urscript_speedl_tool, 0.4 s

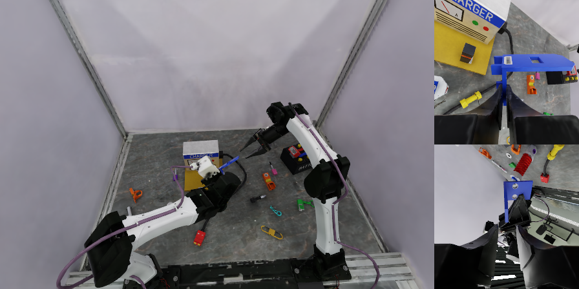R 105 628 504, -76 63 -15, 57 53 -63, 29. L 13 700 431, 0 42 91, 82 -52 24, 6. Camera 893, -1 76 66, 100 2 0

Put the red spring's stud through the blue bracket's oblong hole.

speedl(in_tool([-0.017, 0.003, 0.054, 0.08, 0.00, 0.02]), a=5) # right
rq_move(172) # right
speedl(in_tool([0.000, -0.001, -0.001, 0.00, -0.01, 0.01]), a=5) # left
rq_move(255) # left
